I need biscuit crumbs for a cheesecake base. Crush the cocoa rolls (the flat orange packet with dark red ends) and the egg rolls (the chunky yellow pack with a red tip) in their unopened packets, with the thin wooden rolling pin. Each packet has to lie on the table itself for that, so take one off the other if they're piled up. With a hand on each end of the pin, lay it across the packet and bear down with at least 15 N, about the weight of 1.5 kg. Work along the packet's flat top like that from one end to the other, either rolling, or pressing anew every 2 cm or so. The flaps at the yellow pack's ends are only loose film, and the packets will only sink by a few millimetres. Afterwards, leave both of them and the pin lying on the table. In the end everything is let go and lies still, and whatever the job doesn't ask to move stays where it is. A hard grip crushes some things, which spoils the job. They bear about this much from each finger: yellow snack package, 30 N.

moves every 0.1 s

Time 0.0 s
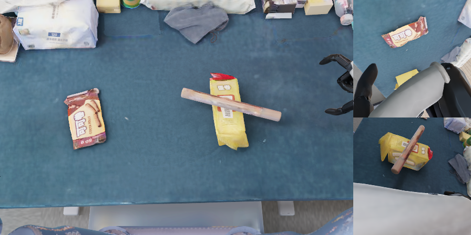C566 R586664342427567516487464593097e620584265 L409657325553578534495463593099e387578255

L503503501500503501500
L505507502499505502500
L511514505498511503500
L515519506497515505500
L518522507497518507500
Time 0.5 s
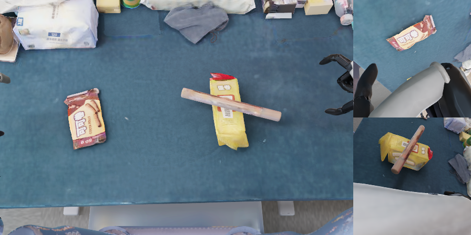C566 R586664342427567516487464593097e620584265 L413663327553582523513466593099e387580259

L520523508497518506500
L520523508497519506500
L520523508497519507500
L519524508497519507500
L519524507496519506500
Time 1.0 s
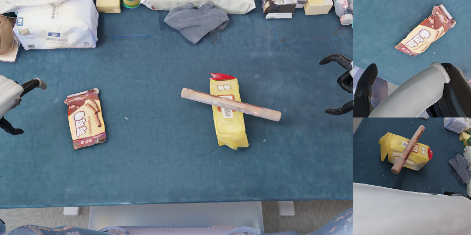C566 R586664342427567516487464593097e620584265 L422673331548587504543473586099e389584269

L518524507497519507500
L519523508497519507500
L520523507497519507500
L519523508497519507500
L519524507497519507500
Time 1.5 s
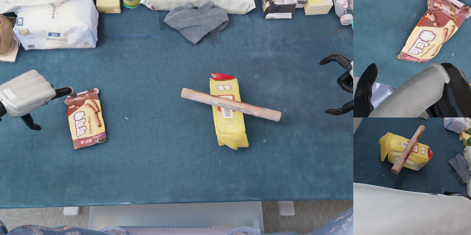C566 R586664342427567516487464593097e620584265 L432686336534592483573485566099e395591284

L519524508497519507500
L518522506497518506500
L515517506498515505500
L512513504499512504500
L511510503499510504500
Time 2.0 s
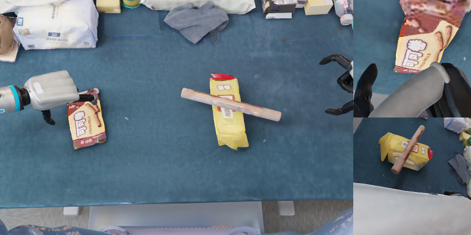C566 R586664342427567516487464593097e620584265 L439695340520594472589495546099e404598294

L509509502498509503500
L508507503499508503500
L506506502500507502500
L506505501499505501500
L504504500499504501500
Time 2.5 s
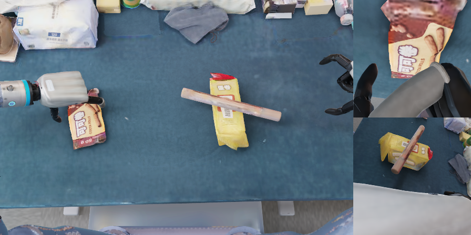C566 R586664342427567516487464593097e620584265 L442698341513594468593499536099e409602298

L504503500499504502500
L504504500499505502500
L505504501499505502500
L503502500
L501501499
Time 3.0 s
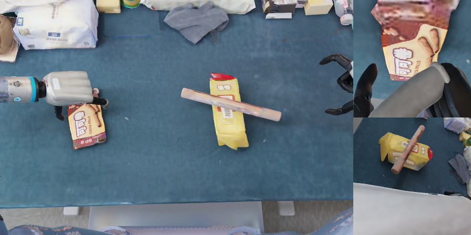C566 R586664342427567516487464593097e620584265 L444699342508594467595502530099e411604300

hold
L501501498
hold
hold
hold
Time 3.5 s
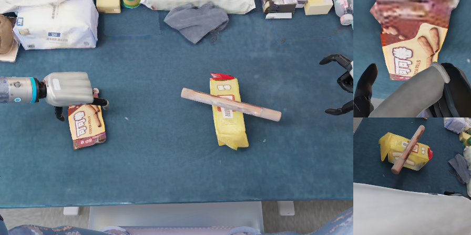C566 R586664342427567516487464593097e620584265 L444699342509594467595502530099e411604300

hold
L500504500
L500507500
L500512499
L500516499
L501514498
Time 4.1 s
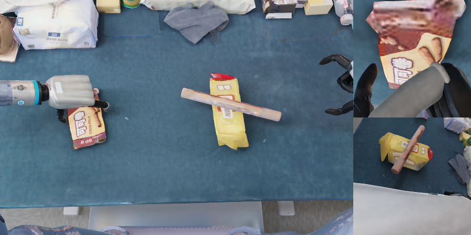C566 R586664342427567516487464593097e620584265 L444705342508594467595502530099e414611298

L501510498
L500505499500500499460
L500502498500500499460
L501500498500500500460
L501500499500500500460
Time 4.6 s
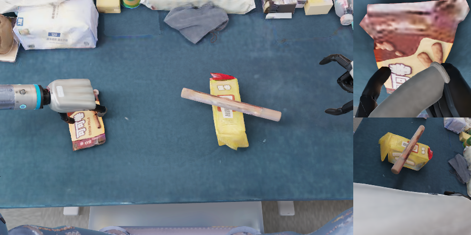C566 R586664342427567516487464593097e620584265 L444707341508594467595502530059e415616297

L500499502500499500460e500501500
L500500501500499499460
L500500500500500500460
L501494499
L500487501
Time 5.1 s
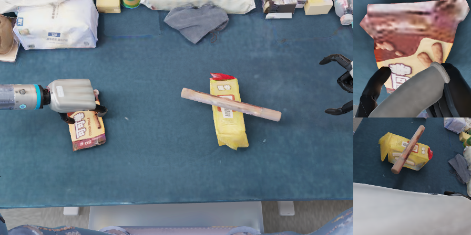C566 R586664342427567516487464593097e620584265 L444706341508594467596502530059e414614297

L499483503
L500483503
L500490502
L500496502
hold
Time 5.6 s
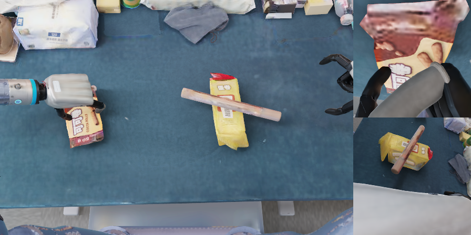C566 R586664342427567516487464593097e620584265 L444700341508594466595502530059e411605300

L500499502
L500499503
L500499502
hold
hold
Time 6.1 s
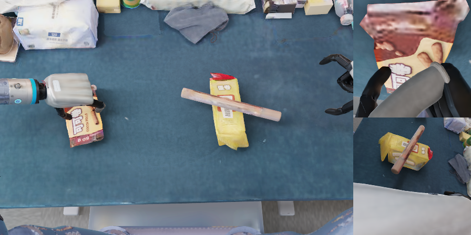C566 R586664342427567516487464593097e620584265 L444700341508594467595502530058e411605300

hold
hold
L508500502
L517500504
L528499506
L533499507
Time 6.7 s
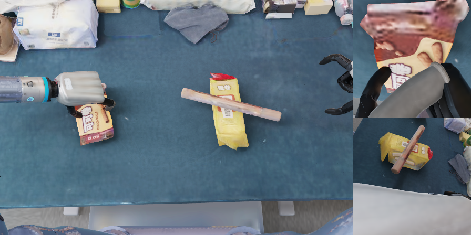C566 R586664342427567516487464593097e620584265 L450700343508594467595502530058e413602302

L533499506
L528502506
L524505505
L521506503
L517505501
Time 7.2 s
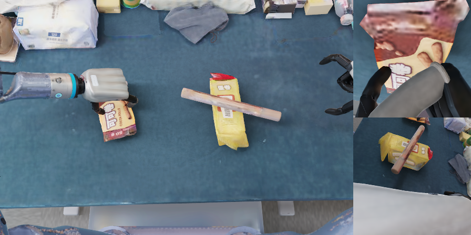C566 R586664342427567516487464593097e620584265 L465702346508594467595502530058e418601306

L512504502
L509506501
L506507501
L505506500
L505505500
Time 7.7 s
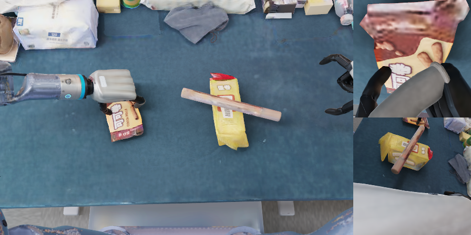C566 R586664342427567516487464593097e620584265 L469704347508594467595502530058e420603307

L504506500
L503505500
L501504500
L500504500
L500503499499501500535
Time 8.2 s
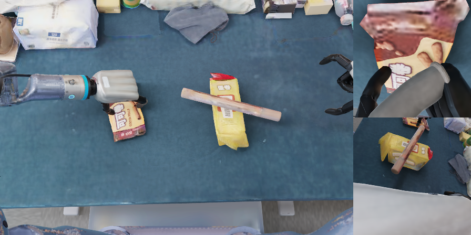C566 R586664342427567516487464593097e620584265 L470706347508594467595502530058e422605307

L500502497499501500535
L499502498500501500525
L499502498500500500506
L499502498
L499501498
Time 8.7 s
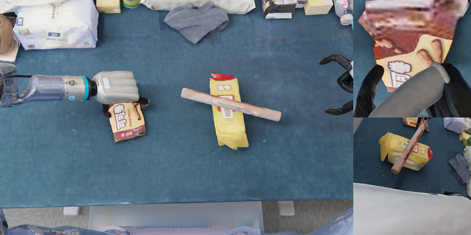C566 R586664342427567516487464593097e620584266 L470706347509594467596502530081e422605306

hold
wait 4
R497503499498502499496 L501493499
R494505498497504498500 L501486500
R484509496493507497485 L507478502499495499500
R478513495491511496486 L512473503499492499500
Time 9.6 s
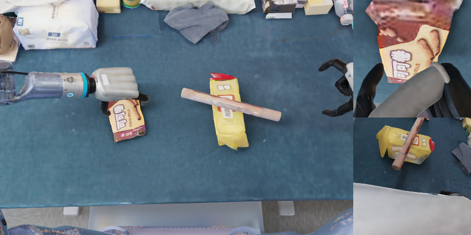C566 R585668341434573518494472596084e620585267 L471700346510594467594502533081e419599307

R468514492489511498480 L519476503498487498494
R466513493489512498486 L523480504498483497494
R468511494490512497482 L525483501497481497491
R468511495490512497489 L524484502497481497494
R472510497491512496491 L525484501496481496492
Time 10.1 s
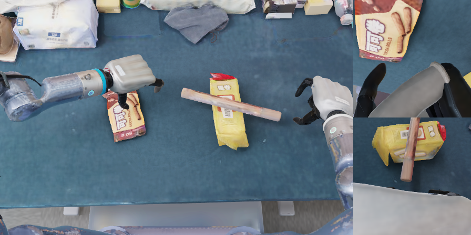C566 R572678336446583515516493599052e615599279 L482690349521594472582499557073e413592304

R473508498492512496500 L525484500495480495495
R482505500495509496500 L528483498493479494492
R488502502497506498500 L528483500494478495495
R497501502499503499500 L527483501495477496492
R498499502 L524485501496478497494
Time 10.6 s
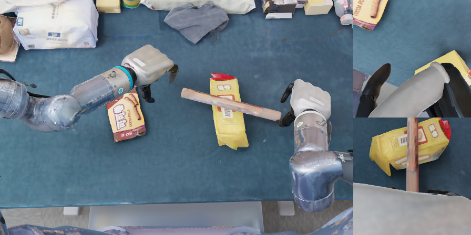C566 R565681335451586513526500596049e604612289 L494682350536590475562497579059e419590308

L523488501497481497492
L520490502497484498500
L516492501498489498500
L513497501499491498500
L512502500499491499500
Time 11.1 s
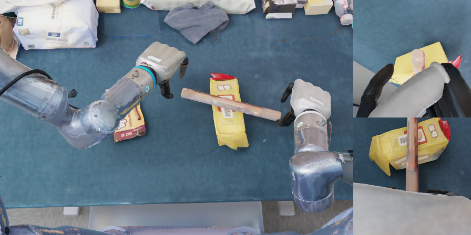C566 R565680335452586514526499596049e604612289 L504678350545587482539499592051e434591314

L511502500499492499500
L509501501499494499500
L507501501500495500500
L506502501500496500500
L506504500499496499500
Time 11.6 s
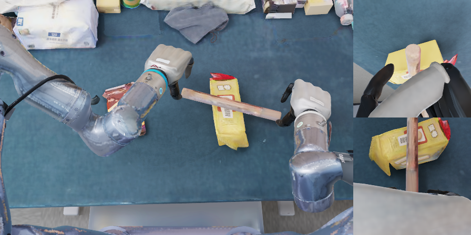C566 R565680335452586514526499596049e604612289 L508679351547587485530499595051e440595315

L505504501499496499500
L505503500500497499500
L503501500
hold
hold
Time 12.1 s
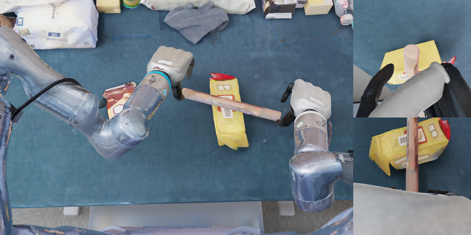C566 R565680335452586514526499596049e604612289 L509680351549586487527500596051e443597315

hold
R498505501 L504505499
R495509502 L506510498
R491516503 L509517496
R489519504 L510519497
R493514502 L507514497
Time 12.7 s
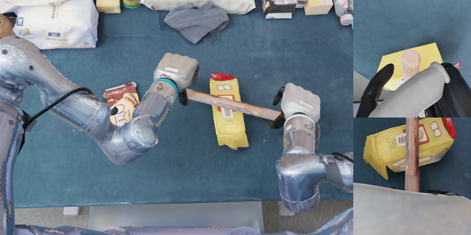C566 R562686336451586514527499596049e601616290 L512686350549586487526499597050e447602315

R496509502 L505510498
R495509503 L505510498
R494508502 L505508498
R496505501 L504505498
R498502501500500500460 L501502499500500500460
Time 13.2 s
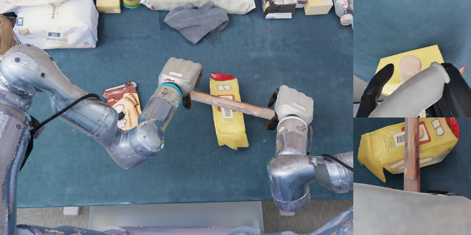C566 R560690337452586514527499596035e598620290 L514690349549586487526499597036e449605314

R500500500500500500460 L500502499500500500460
R500500500500500500483 L500501500500500501481
R499500500500500500485 L500501500500500500486
R499500500500500500485 L499501500500500500486
R499500500500500500485 L499501500500500500486
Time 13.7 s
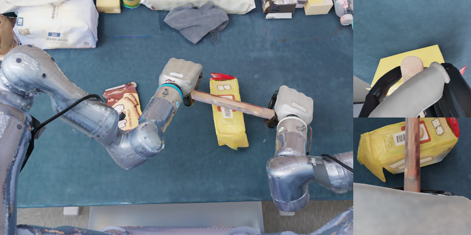C566 R560690337452587514527499596021e598620290 L515690349549586487526499596019e450605314

R499495500 L499495500
R499490500 L499490500
R500486502 L500487501
R501486502 L501487501
R500491501 L500491501
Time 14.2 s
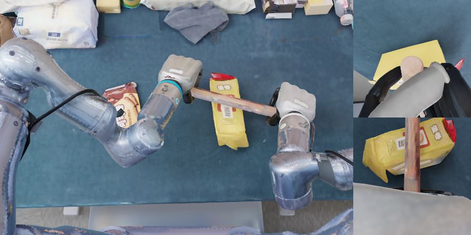C566 R560686336452587514527500596021e598618291 L514686349549586487526499596019e449602315

R500496501 L500496501
hold
hold
R500498499499498500490 L500499496498498500490
R501498498498496500490 L499498491497496501490
R501498495496492501490 L498498482496492501490
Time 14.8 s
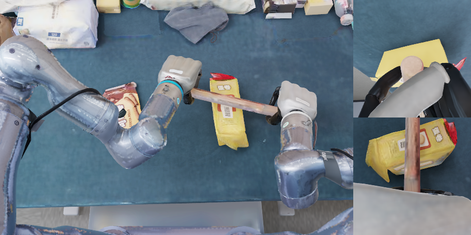C566 R560685336452587511524501597021e600616292 L514685348549586487524501597019e450602315

R502498492494489501490 L498499474494489501490
R501499490493488501490 L499499471493488501490
R500500492493489501490 L498500473493489501490
R500501493495492501490 L499500479495492501490
R500501495496494501490 L500501484496494500490
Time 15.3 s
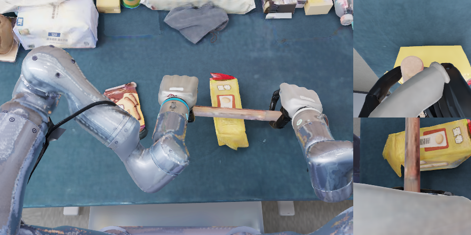C566 R561685332450586492505512599021e608601289 L513685335550586487505512599019e458606313

R500502495496494500490 L500502486496494500490
R500502496497495500490 L500502487497495500490
R500502498498496500490 L500502490498496500490
R500502498498497500490 L500501492498497500490
R500501499 L501501494499497500490
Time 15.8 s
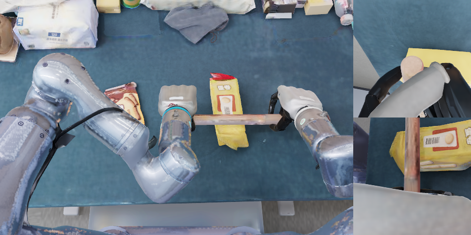C566 R561686331450585485498516599021e610596288 L513685330550585487498517599019e461608312

R500502499499498500490 L501501495499497500490
R500502499499497500490 L501502494498498499490
R501502498499497500490 L501502494498498499490
R501502498 L501502495e507496500
R501502499 L501501497e506495500
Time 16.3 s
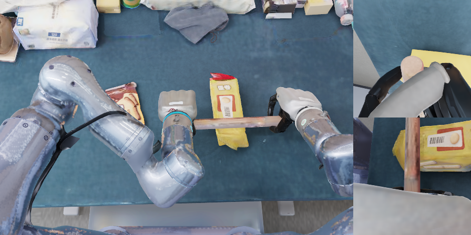C566 R560686330451585481494518598021e610594288 L513686327551585487494519598019e463609311

hold
hold
hold
R501504501 L501504500
R501508500 L501507499
R501508500 L501508499
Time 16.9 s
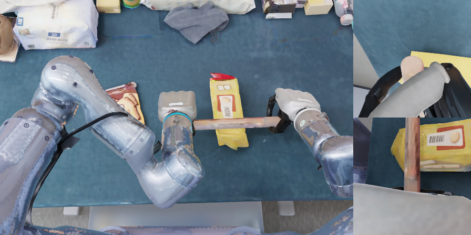C566 R560688330451585482494518598021e610595287 L513688328551585487494519598019e464609311

R501507499 L501507498
R501506500 L501506499
R502506499 L501506498e506497500
R502505499 L501505498e506496500
R501505498 L501505498
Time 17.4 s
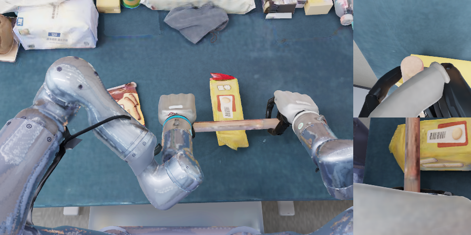C566 R560691330451585482494517598021e610598287 L513691327551585487494518598019e465608311

R501504498 L500504498
R501503498 L500502498
R501502498 L501501498
R501502498 L501501498
R501502498 L500501498
R501502498 L500501498
R501502499 L501501498
R501502499 L501501498
R501502498 L500501498
R501501498 L500501498
R501501499 L501501498
R502501499
R502501499
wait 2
R501503499 L500503499
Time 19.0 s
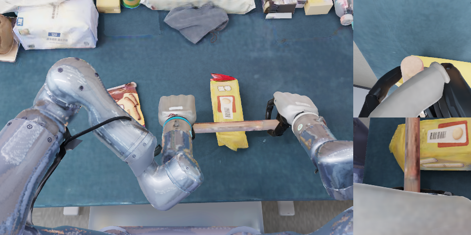C566 R560691330451585482494518598021e610598287 L513691327551585487494519598019e465609311

R501505499 L500505499
R501505499 L500505499
R501504498 L499504498
R501503497 L499503497
R501503497 L499503497
R501503497 L499503497
R500503497 L499503497
R500503497 L499503497
R501503497 L499503497
R501503497 L499503497
R501503497 L499503497
R501503497 L499503497
R500503496 L499503497
R500503496 L499503497
R501503497 L499503497
R501503497 L499503497
R501503496 L499503497
R499496501 L501497502
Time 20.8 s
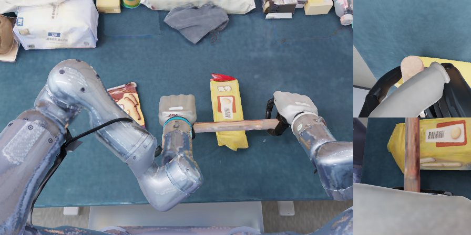C566 R561692330451585482494517598021e610599287 L513692328551585488494518598019e465609311

R498490506 L503490506
R497492514501499500490 L502492513501499500490
R496495521504498500490 L500496520504498500490
R498504510503499501490 L498505510503499500490
R498510498 L496511499
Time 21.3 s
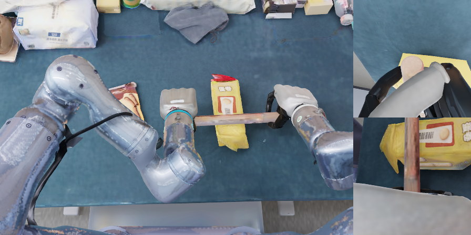C566 R561692334452586483494516599021e609597289 L514691331551585489494516598019e465608311

R498508494 L496509496
R498505495 L497505497e503498500
R497498500 L499498502e502491503
R496491505 L500491506
R495492513501499500490 L499493514501500500490
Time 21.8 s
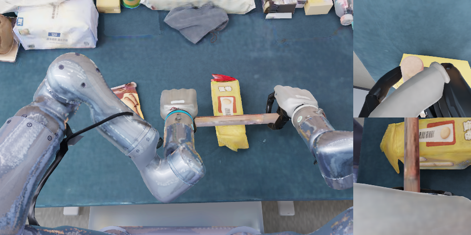C566 R561691335451586483495517598021e609597289 L514691332551585489494517598019e466607311

R495494521505499500490 L498495522504499500490
R496503511504499501490 L497504511503499500490
R498510498 L496510499
R499508494 L497509496
R499505495 L497505497
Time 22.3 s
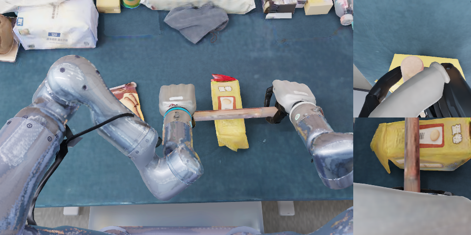C566 R561692338451586487494511599021e609600289 L513692335552585493493512599019e465608311

R497498500 L499498502
R496491504 L500491506
R496492511501500500490 L500493512501500501490
R496494517504499500490 L499495517503499500490
R496496516504499501490 L499497517504500500490e501493502
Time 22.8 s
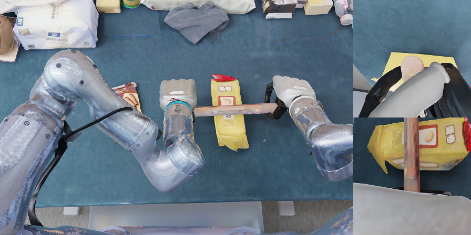C566 R561691341451586487495512599021e608598291 L513691338551586492494513599019e465606312

R496496511 L499497512e502493502
R496500504 L498500505
R496502500 L497503501
R497503498 L498504500
R498504497 L498504499
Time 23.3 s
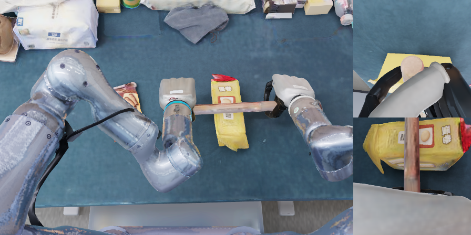C566 R561692342451586488495510599021e608599290 L513692339551586494494511599019e466605312

R498504497 L497505498
R498505496 L497506497
R498505495 L497505497
R498505495 L497505497
R498505495 L497505497
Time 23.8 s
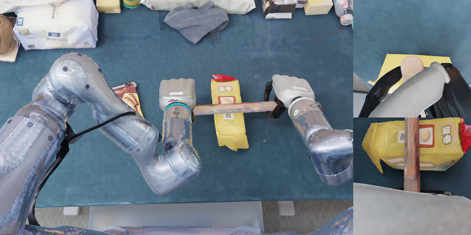C566 R561692342451587490494508599021e608600289 L513692339551586495494509599019e466606311

R498505495 L497504497
R498505495 L497504497
R498505495 L497505497
R498505495 L497505497
R498505495 L497504497
R498505495 L497504497
R498505495 L497505497
R498505495 L497505497
R498505495 L497504497
R498505495 L497504497
R498505495 L497505497
R497498500 L498498502
R496491505 L500491506
R496491513500499500490 L499492514500499501490
R495493521504499500490 L498494522504499500490
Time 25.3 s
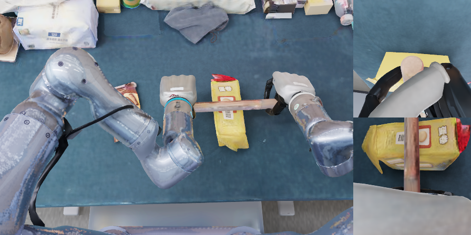C566 R561691345451586488495510599021e607598291 L513691341551586494494510599019e466604312

R496502511504499500490 L497503511503499500490
R497510497 L496511499
R498508494 L497509496
R498505495 L497505497
R497497500 L499497502
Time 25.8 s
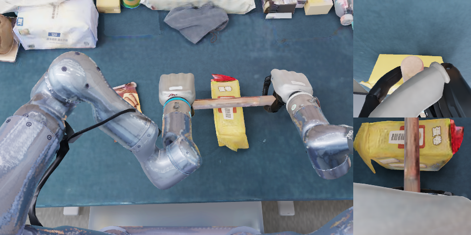C566 R560692346451587492494506600021e607601291 L513692343551586497494507600019e466606312

R497491505 L500491507
R496491513501499501490 L499492514501499500490
R495493521504499501490 L498494522505499500490
R496503510504499501490 L497504512504499500490
R497511498 L495511499
